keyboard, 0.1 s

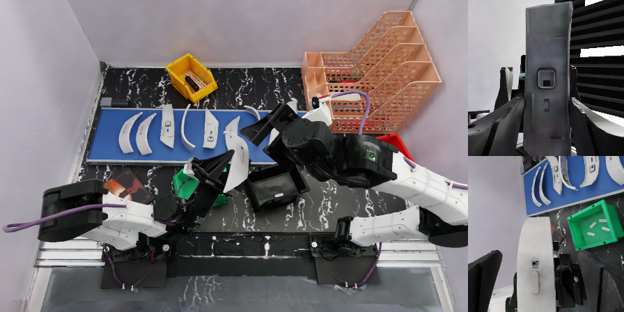R 62 580 365, -45 47 76, 64 76 -9, 79. L 11 610 332, 51 -41 75, -70 -71 9, 47. Camera 946, 1 87 49, 100 -1 0

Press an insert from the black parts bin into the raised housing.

R> a3 f3 w1 L> x44
